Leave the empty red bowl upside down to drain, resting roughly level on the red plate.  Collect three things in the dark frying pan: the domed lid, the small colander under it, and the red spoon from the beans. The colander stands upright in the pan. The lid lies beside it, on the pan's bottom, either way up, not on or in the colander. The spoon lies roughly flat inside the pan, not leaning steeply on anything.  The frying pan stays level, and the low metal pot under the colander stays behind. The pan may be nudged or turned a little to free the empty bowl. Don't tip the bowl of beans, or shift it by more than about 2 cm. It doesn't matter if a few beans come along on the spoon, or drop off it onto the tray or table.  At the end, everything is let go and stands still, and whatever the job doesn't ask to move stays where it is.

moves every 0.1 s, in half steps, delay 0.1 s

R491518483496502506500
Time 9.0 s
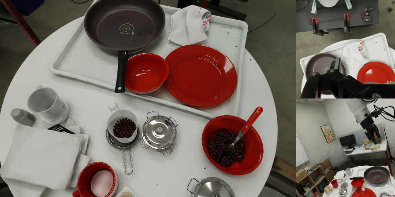C563 R564510412501596529580516442088e577450511

R480536469493504512500
R462574438487510521493
R445604415482514531493
R436624400480516537491
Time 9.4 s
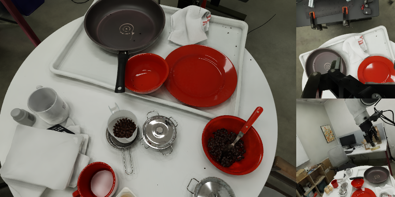C563 R561516406497597524578517440084e576450509

R430632394478518539500
R428632392478518541492
R428630392476518539495
R430628390476518539492
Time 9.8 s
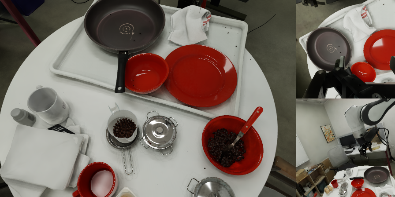C563 R551535391480597513568524431074e574449500

R431628388476518539500
R433628386476518537493
R435630382474518535500
R437632378474518533492
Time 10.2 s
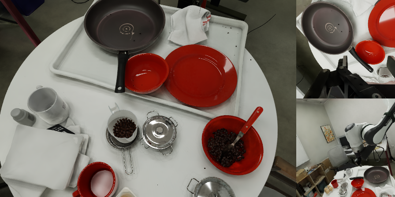C563 R540554376460591504556528422066e567450485

R438630372474518533500
R438630366472520532492
R438630360472520532495
R438634362474520533493
